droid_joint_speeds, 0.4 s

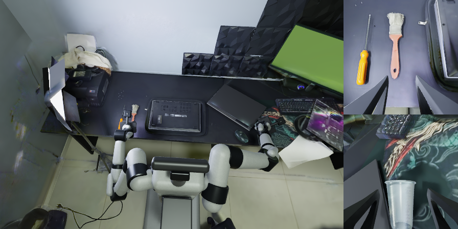R joints -27 62 -39 -63 119 -9 15, 482 -615 82, 64 -52 -57, -77 -49 -41, 73. L joints 27 30 28 -145 39 71 3, 406 314 97, 70 0 -72, 1 -100 0, 40. Camera -170 23 1191, 52 2 -85, 6 -100 1

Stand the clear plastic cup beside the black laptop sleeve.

[-0.01, -0.14, 0.06, 0.15, -0.09, 0.02, -0.03, 0.26, 0.00, 0.00, 0.00, 0.00, 0.00, 0.00, 0.00, 0.55]
